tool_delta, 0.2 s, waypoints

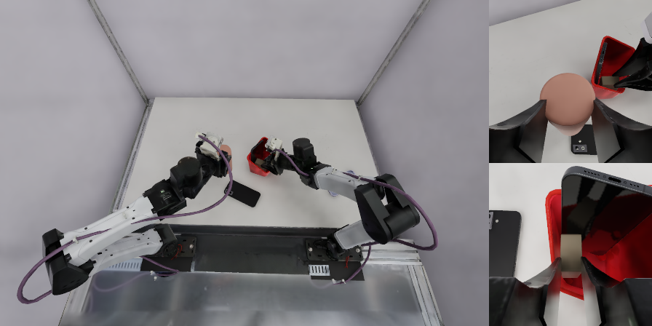R 77 752 427, -82 40 42, 43 -5 90, 24. L -75 598 376, 43 19 88, 90 0 -44, 46. Camera 848, 0 87 49, 100 1 0

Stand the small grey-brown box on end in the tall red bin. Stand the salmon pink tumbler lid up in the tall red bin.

R499503501499500500476 L500501500500500500454
